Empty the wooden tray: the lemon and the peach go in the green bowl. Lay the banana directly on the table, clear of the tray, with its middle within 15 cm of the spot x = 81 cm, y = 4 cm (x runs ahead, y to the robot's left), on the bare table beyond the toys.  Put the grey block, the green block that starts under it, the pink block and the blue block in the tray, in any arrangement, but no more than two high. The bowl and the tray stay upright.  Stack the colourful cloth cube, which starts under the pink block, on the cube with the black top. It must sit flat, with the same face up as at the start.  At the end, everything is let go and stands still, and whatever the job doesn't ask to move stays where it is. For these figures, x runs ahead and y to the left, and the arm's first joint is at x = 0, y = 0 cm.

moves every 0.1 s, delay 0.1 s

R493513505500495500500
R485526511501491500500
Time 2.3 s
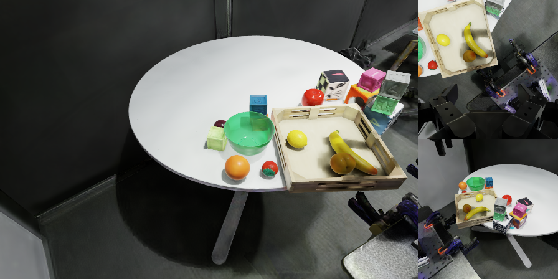C545 R599545349500600498597500474085

R474546519501482500493
R464563525501474500493
R457576529501467500489
R452584532501462500489
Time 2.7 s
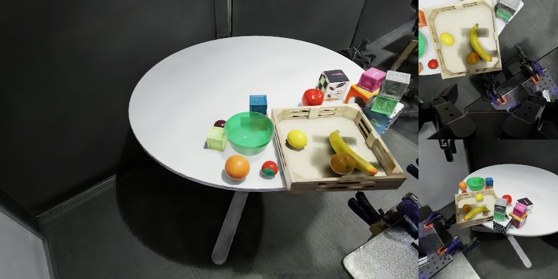C545 R594554354500600499599500487083

R450589533500458500493
R449591533500455500500
R449592533500453500500
R448593533500453499500
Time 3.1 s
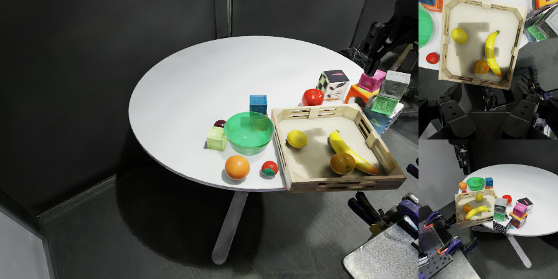C545 R582574362500600500598500520074

R448593532500453499500
R448593532499454499500
R449591532499456499500
R450590532499459500500
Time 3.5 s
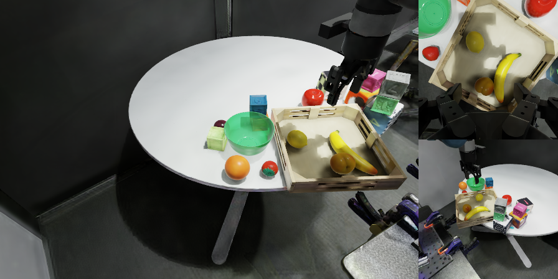C545 R568599372500600500580500560074

R456579529499466500500
R462570525500472500500
R473549517500481500500
R482532510500488500500
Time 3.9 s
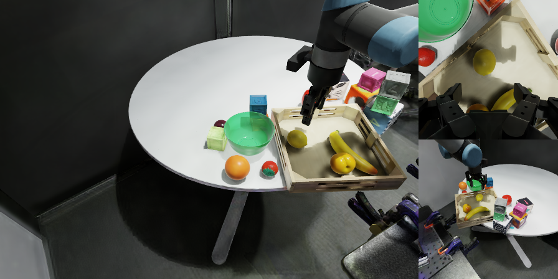C545 R558615378500600500562500578074

R490518505500493500500
R495510501500496500500
R498505500
R499503499
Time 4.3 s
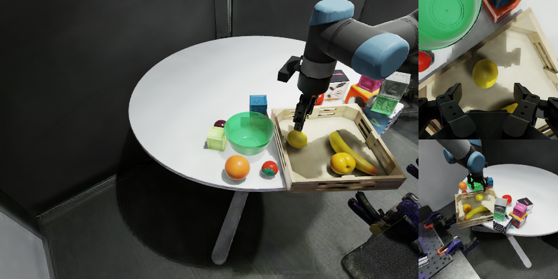C545 R555621380500600500556500583074

hold
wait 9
R498511500500496500500
R496522500500490500500
R496532500500490500500
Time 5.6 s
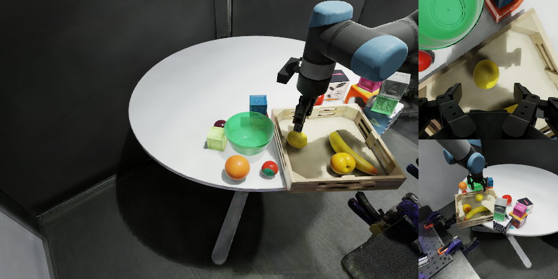C545 R555622380500600500555500584074

R496538500500491500500
R497538499499494500500
R498535499499496500500
R498530499
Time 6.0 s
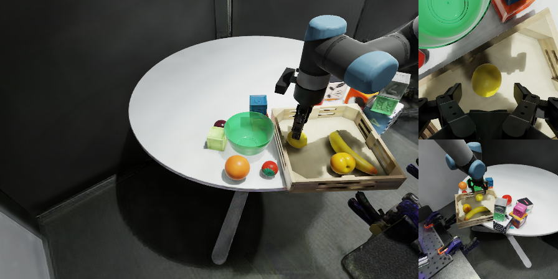C545 R554630380500600500548500588074

R499525499
R499521499
R499517499
R499513499
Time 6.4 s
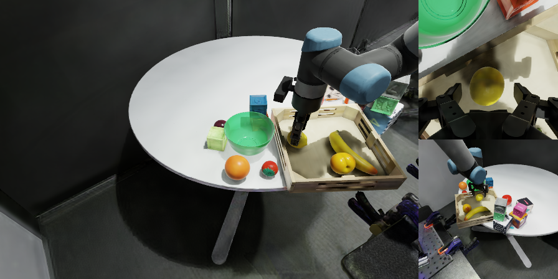C545 R554636380500600500548500588074

R499510499
R499507499500500500460
R499505499500500500460
R499502499500500500460
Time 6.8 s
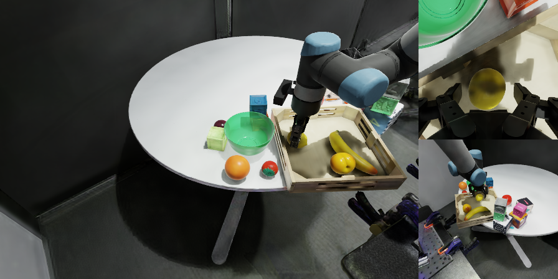C545 R554637380500600500548500588074

R499500500
R499500500500500500460
R499500500500500500460
R499500500500500500460
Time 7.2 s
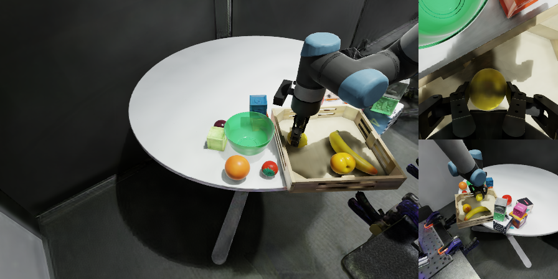C545 R554637380500600500548500588050

R499500500500500500460
R499487500
R499475500
R497452500500503500490
R495432501500507500490
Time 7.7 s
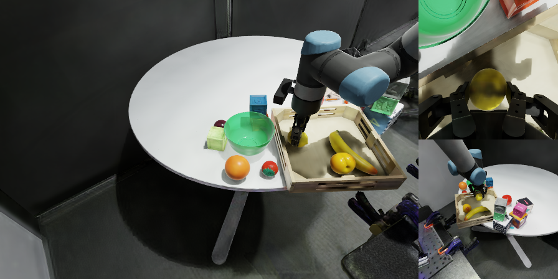C545 R554635380500600499548501588050

R477422504500519500490
R459418507501529500490
R436431510501539500490
R419445512501547500490
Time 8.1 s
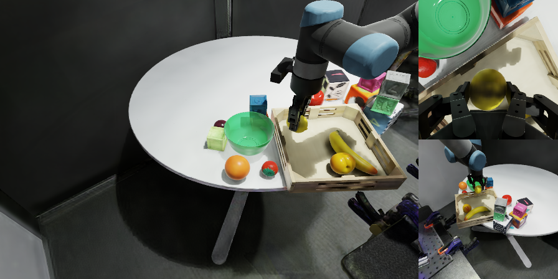C545 R549619381500600499559501581050

R410476513501550500490
R407503514500552500490
R423536511500548500490
R441561508500544500490
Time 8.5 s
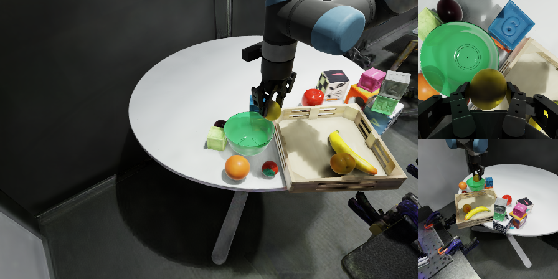C545 R529611384500600500586500551050

R462568505500532500490
R478567503500521500490
R488555502500512500490
R494543501500506500490
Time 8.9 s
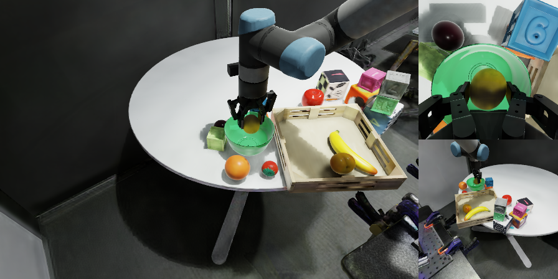C545 R518627385500600499597500522050

R497528501
R498517501
R499509501
R499505501
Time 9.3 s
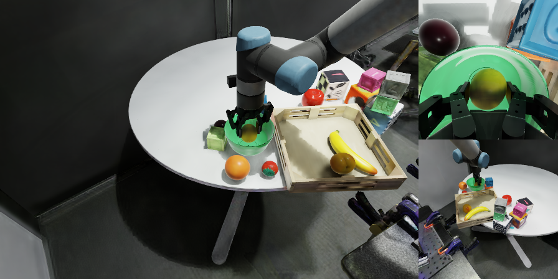C545 R517633385500600499598500520050

R499502501
hold
hold
hold
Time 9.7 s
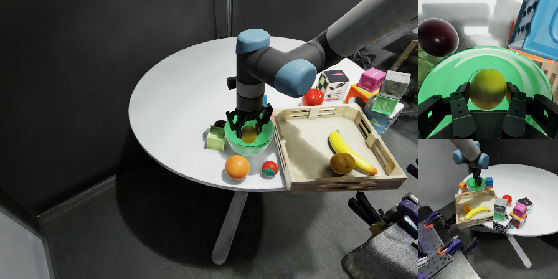C545 R517635385500600500598500520050

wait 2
R500499500500500500514
R500498500500500500514
R500497500500500500514
R500496500500500500514
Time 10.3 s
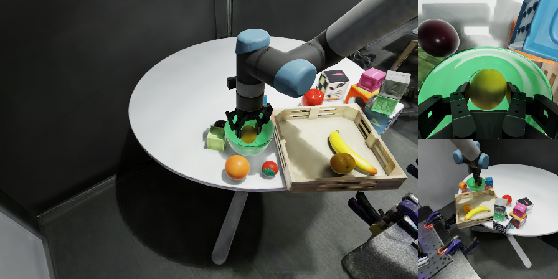C545 R517635385500600499598500520050

R500480500500500500514
R500465500
R511450494501505500506
R522439489501510500506
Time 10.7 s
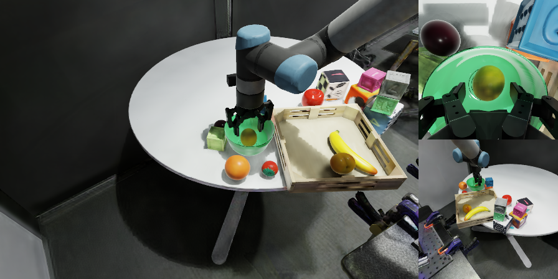C545 R517631385500600499598500520064

R547446476501521500512
R569456466500530500512
R586471457500539500514
R597483452500545500511
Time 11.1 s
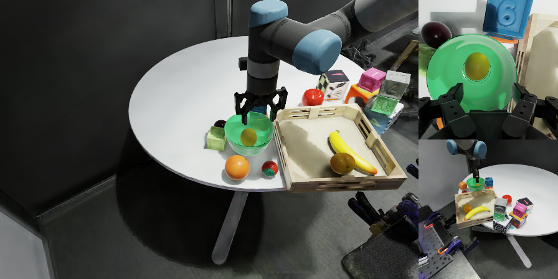C545 R528617379500600500600500502073

R602493449500548500508
R604499447500550500505
R604505447500549500500
R602510447500547500500
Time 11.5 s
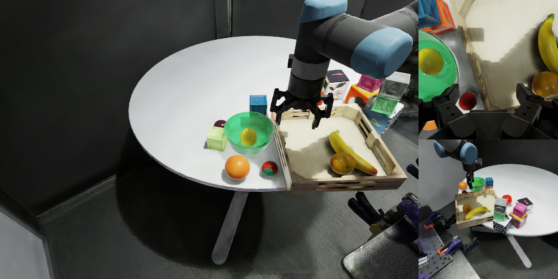C545 R553615367500600500593500463081

R589515453500540500500
R576520460500533500500
R553517472500523500500
R533512482500514500500
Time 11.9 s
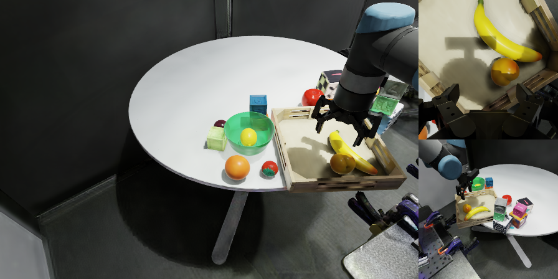C545 R572618358500600500578500438081

R519507490500508500500
R510503495500504500500
R505502498
R503501499
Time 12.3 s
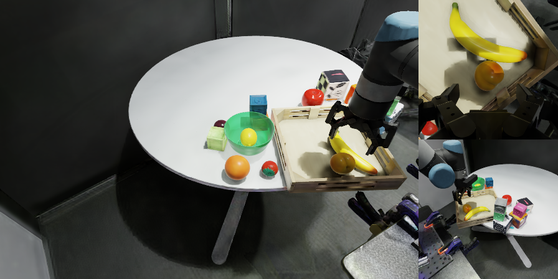C545 R578620354500600499572500431081

R502501500
hold
hold
hold
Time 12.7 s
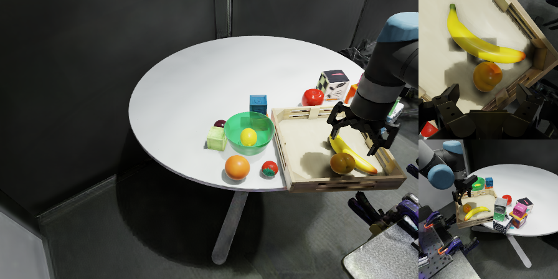C545 R578620354500600500572500430081

hold
R500511500500503500500
R500523500500507500500
R500533500500507500500
R500539500500506500500
R500538499500504500500
R500535499
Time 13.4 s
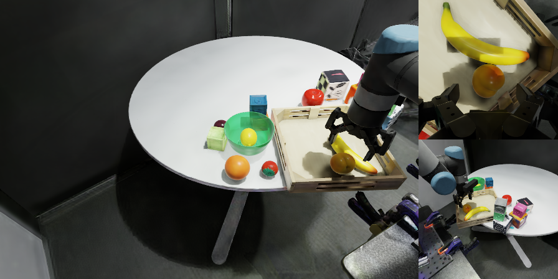C545 R578627355500600500568500427081

R500529499
R500525499
R500520499
R500516499
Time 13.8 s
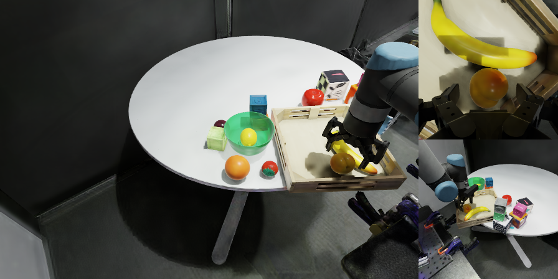C545 R578634355500600500567500426081

R500512499500500500493
R500509499500500500493
R500506499500500500460
R500503499500500500460
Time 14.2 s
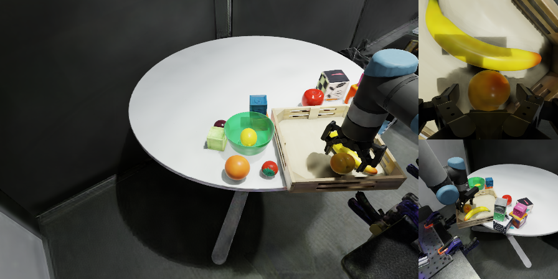C545 R578637355500600500567500426078

R500501499499500500460
R500499499499500500460
R500499499499500500460
R500497499499500500460
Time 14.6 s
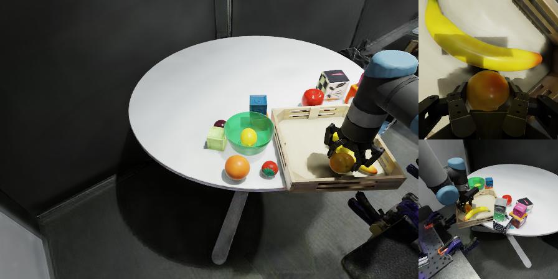C545 R578637355500600500567501426054

R500498499500500500460
R500498499500500500460
R500498500500500500460
hold
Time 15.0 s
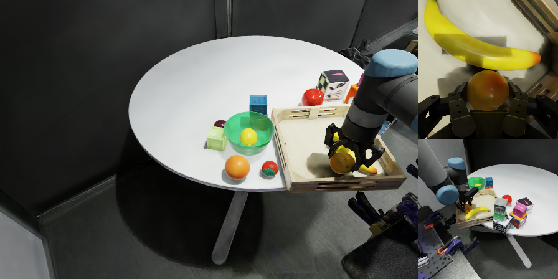C545 R578637354500600500567500425053

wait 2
R500488500
R499477501500499500490
R485461505500494500490
R470448510500490500490
R450444517500484500490
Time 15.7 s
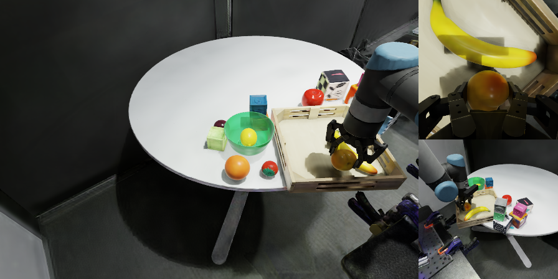C545 R577631355500600500568500427053

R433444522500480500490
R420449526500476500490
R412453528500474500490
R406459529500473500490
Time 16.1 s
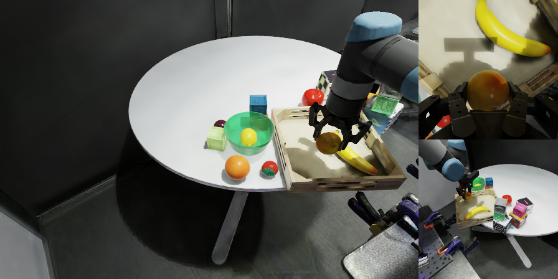C545 R561618361500600500580500439050

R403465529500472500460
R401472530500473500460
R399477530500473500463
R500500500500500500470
